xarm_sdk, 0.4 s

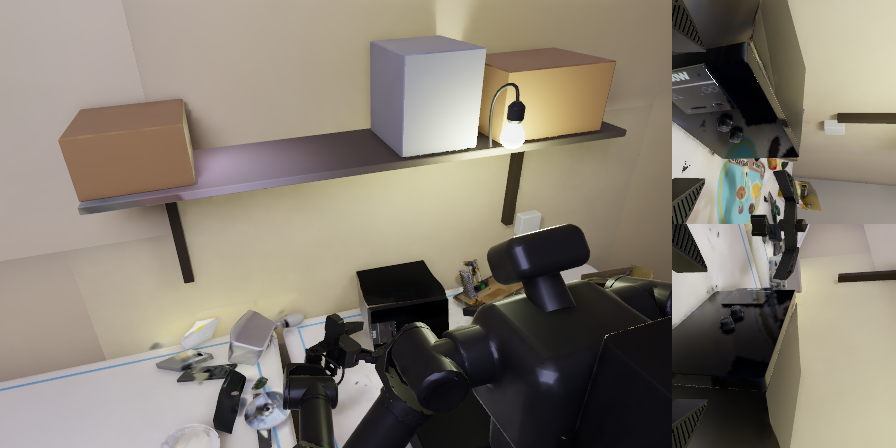R 420 -75 128, 67 71 -21, 73 -68 2, 108. L 453 137 126, 43 -88 -21, -90 -43 0, 108. Camera -503 522 1060, 84 -23 -48, -29 -96 -4
right.set_servo_cartesian([419.8, -75.2, 128.3, 175.3, -78.1, 51.6])
right.set_gripper_position(850)
left.set_servo_cartesian([453.0, 137.2, 126.3, -178.7, -77.9, -65.5])
left.set_gripper_position(850)

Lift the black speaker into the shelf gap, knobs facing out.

right.set_servo_cartesian([444.6, -73.8, 130.5, 172.1, -78.4, 53.6])
left.set_servo_cartesian([478.8, 138.3, 129.5, -173.8, -78.4, -70.2])
